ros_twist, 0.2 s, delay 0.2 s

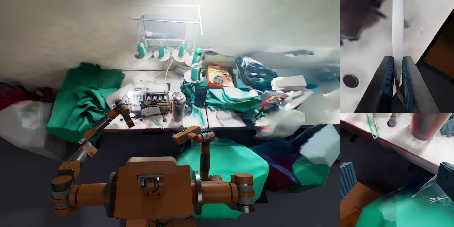R 423 -143 134, 51 27 -82, 47 -88 0, 87. L 547 212 44, 5 -7 -100, -87 -49 0, 8. Camera -120 -44 1336, 50 -3 -87, -2 -100 2

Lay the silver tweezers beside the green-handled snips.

right_twist: {linear: {x: 0.000, y: 0.000, z: 0.000}, angular: {x: 0.00, y: 0.00, z: 0.00}}
right_gripper: {position: 0.088}
left_twist: {linear: {x: -0.021, y: -0.186, z: -0.009}, angular: {x: -0.02, y: -0.01, z: 0.76}}
left_gripper: {position: 0.000}
